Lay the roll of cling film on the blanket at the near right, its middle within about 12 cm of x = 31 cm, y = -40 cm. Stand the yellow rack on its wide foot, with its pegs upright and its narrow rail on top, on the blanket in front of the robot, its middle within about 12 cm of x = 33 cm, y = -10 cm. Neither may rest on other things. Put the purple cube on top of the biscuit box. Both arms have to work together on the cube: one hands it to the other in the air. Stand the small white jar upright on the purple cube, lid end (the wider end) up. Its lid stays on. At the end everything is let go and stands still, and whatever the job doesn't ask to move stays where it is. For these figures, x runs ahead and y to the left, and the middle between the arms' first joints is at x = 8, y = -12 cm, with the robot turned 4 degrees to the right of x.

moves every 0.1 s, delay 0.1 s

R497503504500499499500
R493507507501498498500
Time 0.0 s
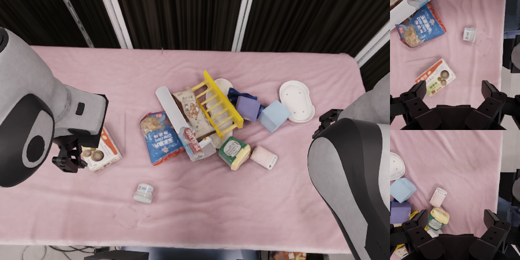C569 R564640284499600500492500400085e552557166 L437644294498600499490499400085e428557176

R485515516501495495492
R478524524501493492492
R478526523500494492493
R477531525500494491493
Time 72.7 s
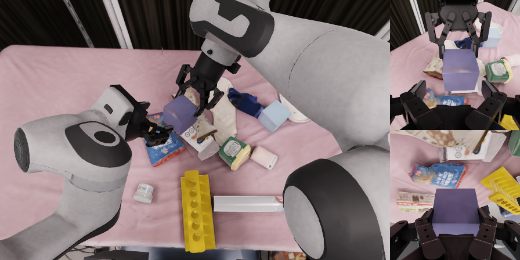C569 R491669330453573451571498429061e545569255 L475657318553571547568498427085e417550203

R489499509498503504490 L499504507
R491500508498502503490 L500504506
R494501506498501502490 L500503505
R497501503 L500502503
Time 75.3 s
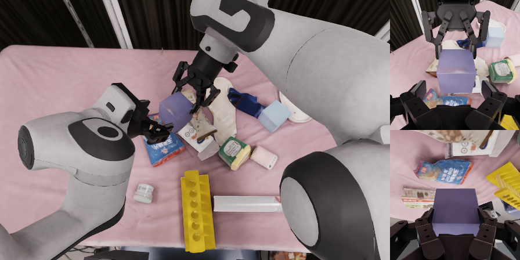C569 R488668332449570450569499428061e545571257 L475658320551571548569500428085e419549206

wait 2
L503503503
L506506504
L512513508
L516519512499499500500
L518522517
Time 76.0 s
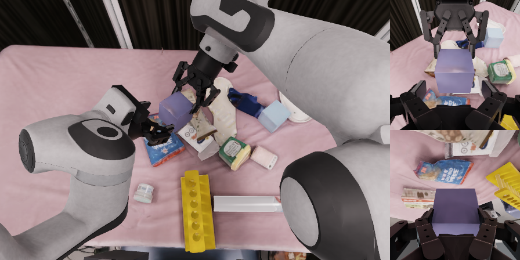C569 R488668332449570450569499428061e545571257 L476658319552570549569499428085e419549206

L517524521
L515524522
L513523521
L512521519
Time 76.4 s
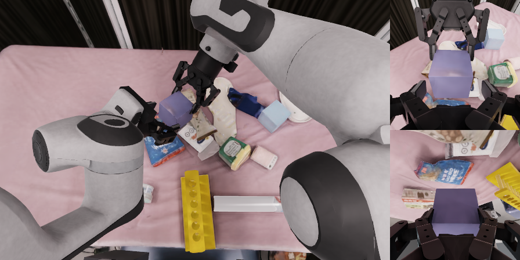C569 R488668332449570450569499428061e545571257 L479662321552570549570498428085e423549211

L512519517
L512517516
L512517515
L511516514
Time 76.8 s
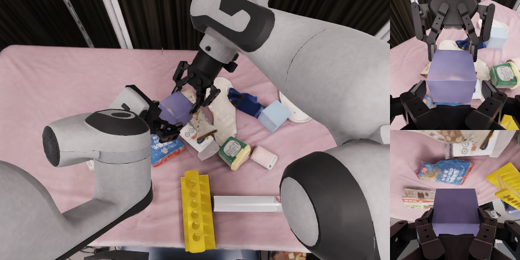C569 R488668332449570450569499428061e545571257 L481665324552570549570498429085e427549216

L509514513
L507512512
L506511511
L506510510
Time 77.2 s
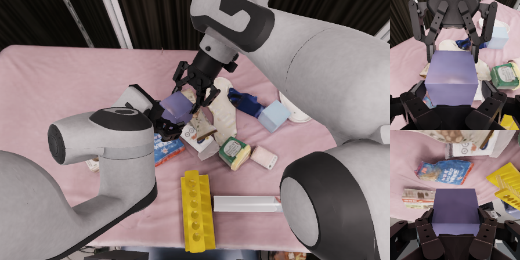C569 R488668332449570450569499428061e545571257 L481666325551571549570498428085e429549218

L506510509
L505510508
L503510506
L500508504
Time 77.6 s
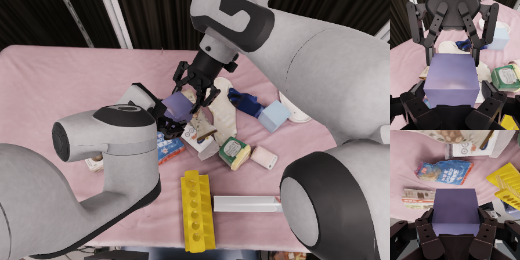C569 R488668332449570450569499428061e545571257 L483667326551571548570499428085e431549220

L499504502
L498500500
L498497499
L498495499
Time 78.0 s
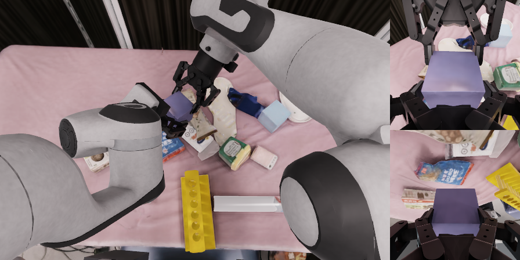C569 R488668332449570450569499428061e545571257 L484670327550572548570499428085e433549223

L498495498
L499495498
L500495497
L500495497
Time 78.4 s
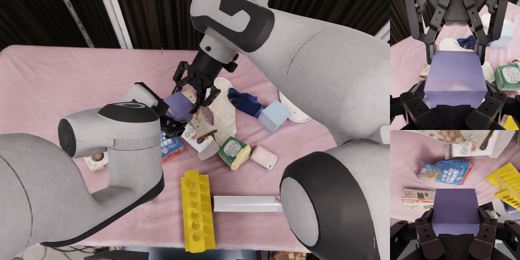C569 R488668332449570450569499428061e545571257 L483670328550572548570499429085e433549223

L500496497
L500496497
L499498497
L499500496
L499501496
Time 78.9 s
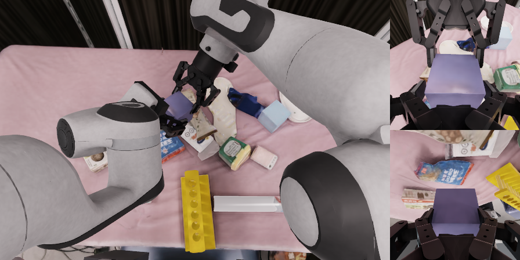C569 R488668332449570450569499428061e545571257 L483668328551571548570499428085e432549222

L499502497
hold
hold
hold
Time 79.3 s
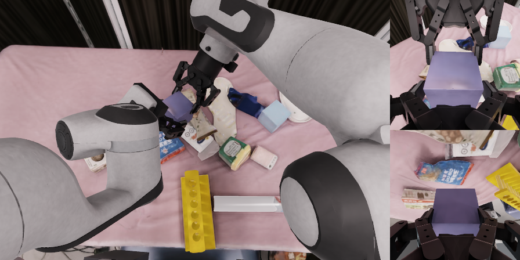C569 R488668332449570450569499428061e545571257 L483668327551571548570499428085e432549221

hold
L500500501500500500460
L500500501500500500460
L500500501500500500460
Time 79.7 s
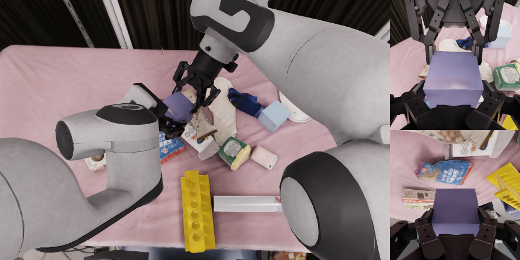C569 R488668332449570450569499428061e545571257 L483669327551571548570499428074e432549221

L500500501500500500460
L501500501500500500460
L501500501500500500460
L501500501500500500460
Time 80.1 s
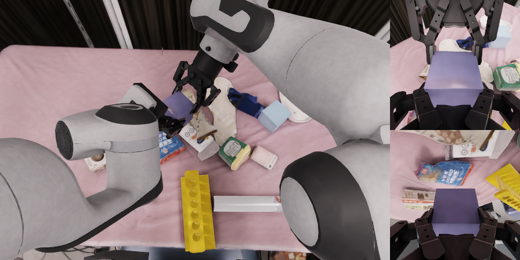C569 R488669332449571451569499428061e545571257 L483668327551571548570499428061e432549221

hold
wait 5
R499500499500500501524
R499500499500500501524
R499500499500500501524
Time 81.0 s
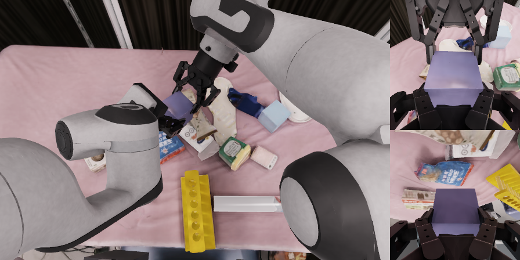C569 R488669332449571451569499428064e545571257 L483668327551571548570499428061e432549221

R499500499500500501519
R500500500500500501507
hold
hold
